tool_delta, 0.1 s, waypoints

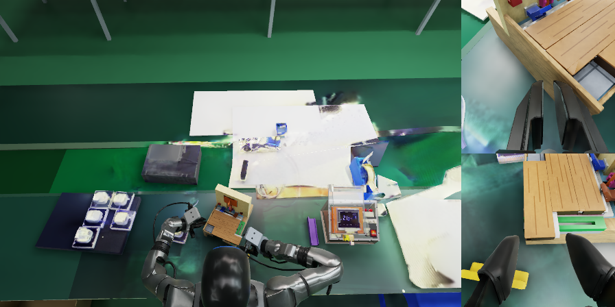R 40 1078 323, -73 58 35, 43 -1 90, 45. L -123 1107 417, 74 57 35, 43 0 -90, 9. Camera 1178, -1 82 57, 100 1 0

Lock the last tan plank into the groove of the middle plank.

R492496492501499500499 L500500500500500500499
